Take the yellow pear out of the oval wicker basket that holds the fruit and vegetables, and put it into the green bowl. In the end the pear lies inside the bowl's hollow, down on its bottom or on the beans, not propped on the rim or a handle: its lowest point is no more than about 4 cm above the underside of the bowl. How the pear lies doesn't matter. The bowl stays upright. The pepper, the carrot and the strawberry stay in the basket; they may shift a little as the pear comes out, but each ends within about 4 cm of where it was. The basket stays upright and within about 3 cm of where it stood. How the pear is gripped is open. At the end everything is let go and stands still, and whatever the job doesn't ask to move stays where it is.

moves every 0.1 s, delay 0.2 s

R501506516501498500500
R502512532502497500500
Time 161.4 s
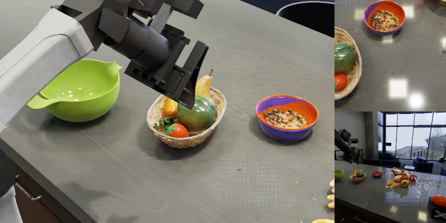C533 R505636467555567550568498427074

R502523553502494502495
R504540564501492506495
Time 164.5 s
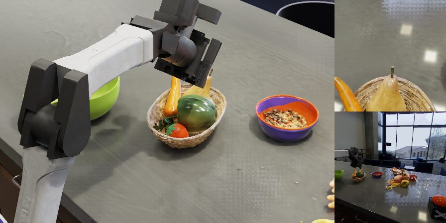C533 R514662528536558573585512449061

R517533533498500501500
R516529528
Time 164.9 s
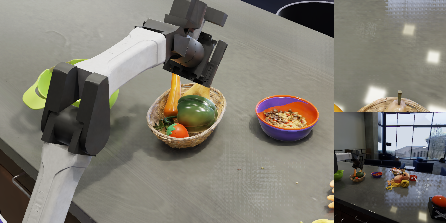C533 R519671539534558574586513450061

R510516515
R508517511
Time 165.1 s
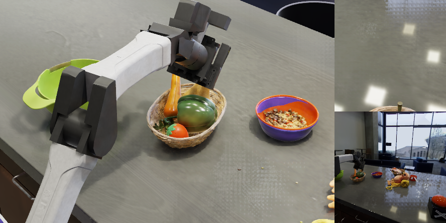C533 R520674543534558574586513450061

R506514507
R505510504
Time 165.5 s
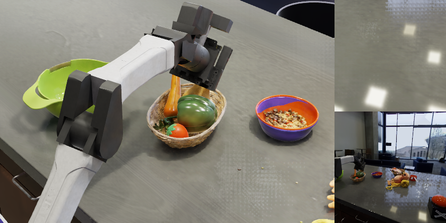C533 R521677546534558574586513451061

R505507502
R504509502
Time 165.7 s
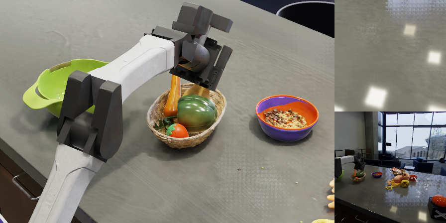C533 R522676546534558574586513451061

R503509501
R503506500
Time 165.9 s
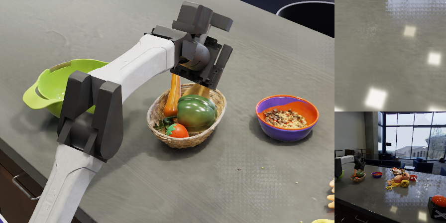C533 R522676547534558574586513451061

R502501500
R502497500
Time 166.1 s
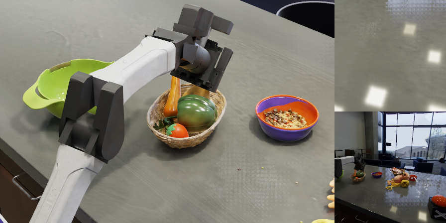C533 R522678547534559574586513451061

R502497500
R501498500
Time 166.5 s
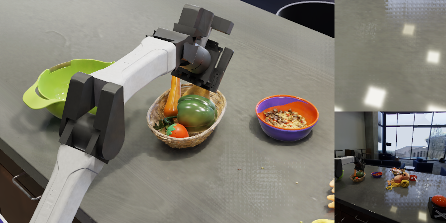C533 R522678547534558574586512450061

hold
R500501499500500500460
R500501499500500500460
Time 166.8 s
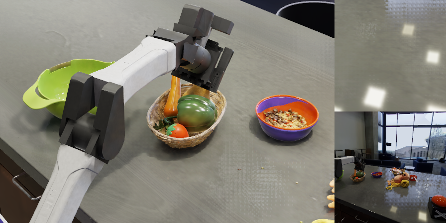C533 R522678547535558574586512450061

R500501499500500500460
R500501499500500500469
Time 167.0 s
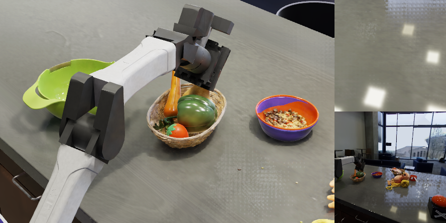C533 R522678547535558574586512450038

R500501499500500500470
R499501499500500500470
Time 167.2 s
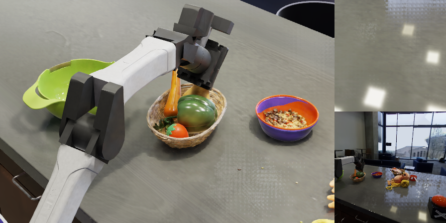C533 R523678547535558574586512450031

R502493501502500499490
R504485502504500498490
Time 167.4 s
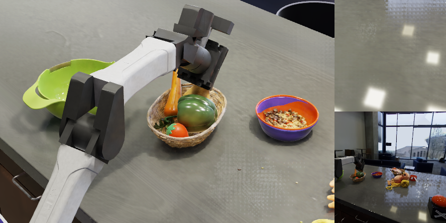C533 R523678547535558574586512450031

R506470504507500495490
R509456506511500493490
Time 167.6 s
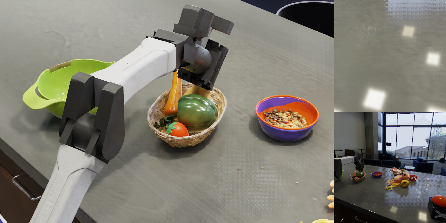C533 R523678548535557574586512450031

R505434503515499491490
R500414499517499490490
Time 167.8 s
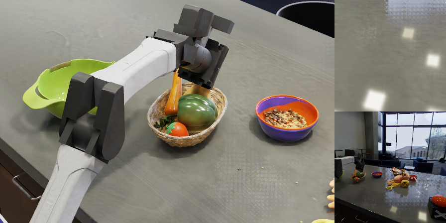C533 R523677548536556575586512450031

R479400493515495489490
R462389489514491488490
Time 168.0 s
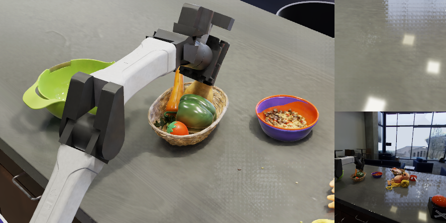C533 R524674550537552577586512451031

R437407487506486490490
R418433488499482493490
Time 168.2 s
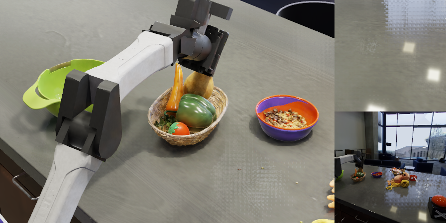C533 R523665549538547580587512452031

R409461490493479495490
R410480490490479496490
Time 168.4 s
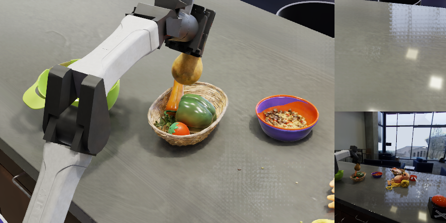C533 R513653546534546582590510457030

R414488488489480496490
R416488486490480496490
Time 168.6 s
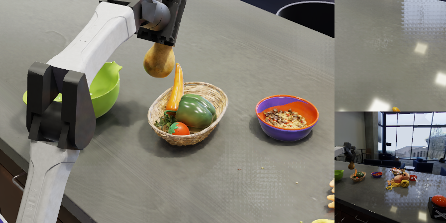C533 R497650545525551582594507467030

R422483485493483495490
R428478485496486495490
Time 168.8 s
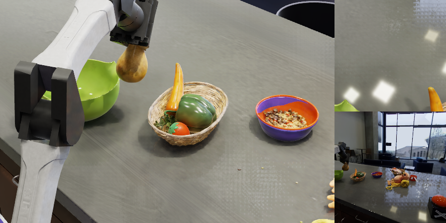C533 R481653544515560579597505477030

R444473486499492495490
R458472486502496496490
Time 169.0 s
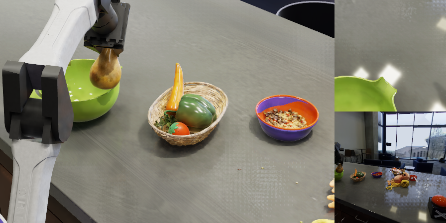C533 R467655542507566574599504487030

R480469491505500497490
R495470492506502498490
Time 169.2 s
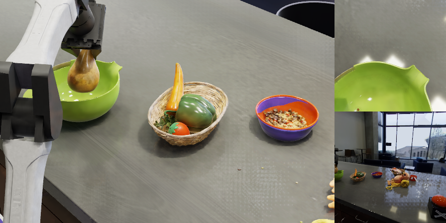C533 R456656541503570571600502493030

R503473493506503498490
R504473494506502499490
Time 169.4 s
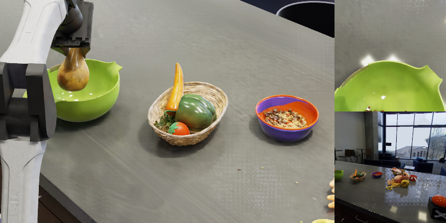C533 R452655540503570571600501495030

R503474494506501499490
R502473495506501499490
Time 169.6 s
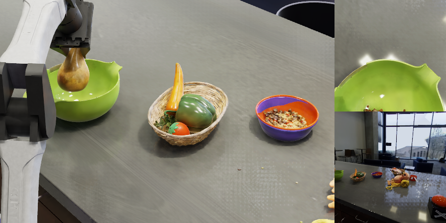C533 R452655540505570571600500493030

R502475495506501499490
R502481497505501500490
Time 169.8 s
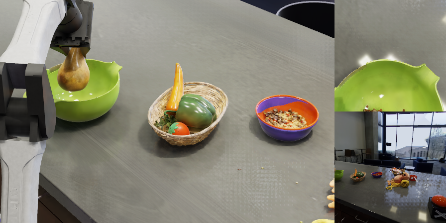C533 R452654540505570571600500493030

R501490499
hold
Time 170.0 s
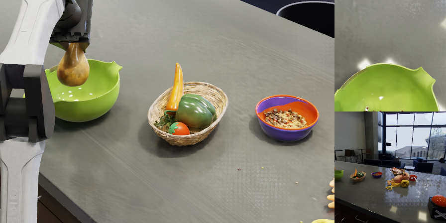C533 R452650539506567574600500493030

R500505503
R500506502
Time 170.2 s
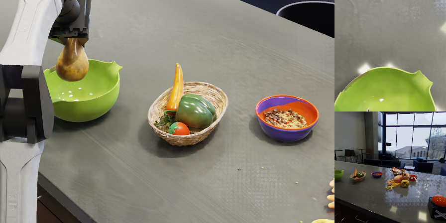C533 R452647538506566575600500492030

R500506502
R500506502
R500506501
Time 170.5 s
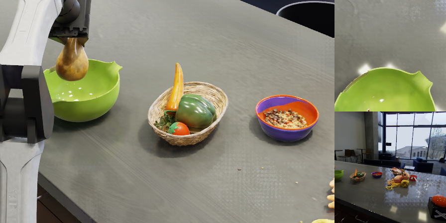C533 R452647538506565575600500492030

R500506501
R499506501
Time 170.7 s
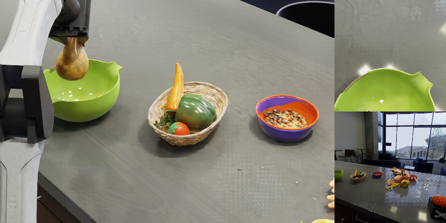C533 R452647538506565576600500492030

R499506501
R500506501
R500506501
R500506501
R500506501
R500506501
R500505501
R500504501
R500503501
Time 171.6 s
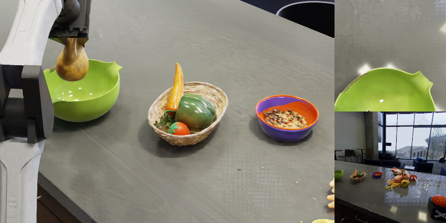C533 R452647538506566575600500492030

R500503501
R500502501
hold
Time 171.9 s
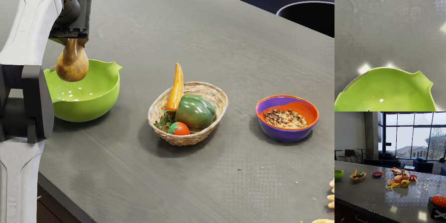C533 R452648538506566575600500492030

hold
hold
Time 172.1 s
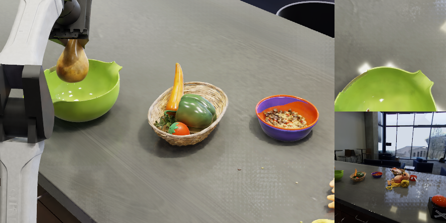C533 R452648539506566575600500492030

R500497499
R500497500
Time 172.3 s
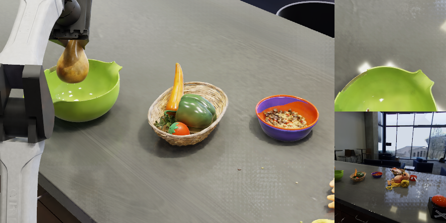C533 R452649539506566575600500492030

R501501513504500499490
R502504527507500499490
R502516537506499499490
R501531538503499500490
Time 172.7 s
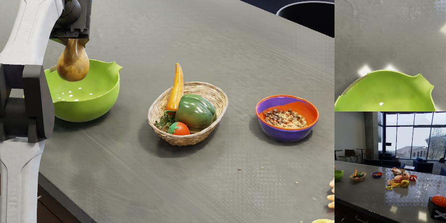C533 R453647543506561579600500492030

R501539534499500500490
R501541526497500500490
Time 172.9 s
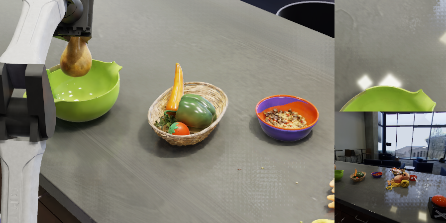C533 R453651548506560580600500492030

R501539517496500500490
R500534512496500500490
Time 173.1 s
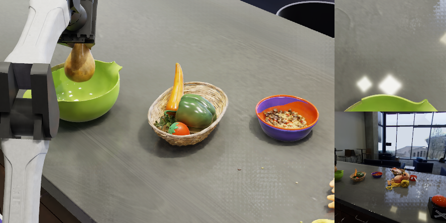C533 R454658553506561579600500492030

R499530504496500500490
R499530501496500500490
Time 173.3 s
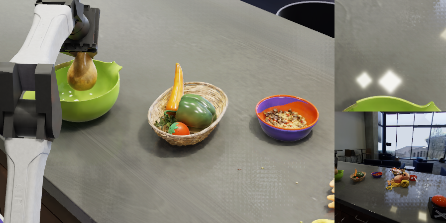C533 R454665557506563578600500492030

R499529498496500500490
R499521497497500500490
